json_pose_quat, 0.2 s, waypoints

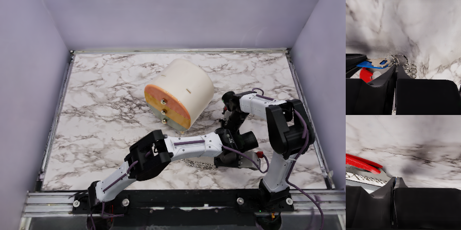R 210 -167 20, -27 26 -93, -17 -96 -23, 3. L 149 -153 28, 5 -27 -96, -98 15 -9, 4. Camera -164 38 965, 49 0 -87, -1 -100 0
{"right": {"position": [0.210, -0.167, 0.020], "rotation": [0.125, -0.979, 0.067, 0.145], "gripper": 0.003}, "left": {"position": [0.149, -0.153, 0.028], "rotation": [0.067, 0.641, -0.755, 0.119], "gripper": 0.004}}

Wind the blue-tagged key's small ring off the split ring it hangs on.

{"right": {"position": [0.217, -0.165, 0.024], "rotation": [0.129, -0.981, 0.065, 0.132], "gripper": 0.000}, "left": {"position": [0.152, -0.152, 0.035], "rotation": [0.066, 0.639, -0.756, 0.124], "gripper": 0.001}}
